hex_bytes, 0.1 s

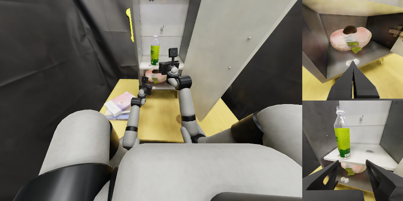R 92 217 569, -22 0 98, 98 0 22, 75. L -14 411 597, 41 14 90, 91 0 -41, 0. Base. Camera 597, 0 70 71, 100 1 0

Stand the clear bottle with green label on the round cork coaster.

8597B782D81A8187FC26E800800800800800800FFF800800800
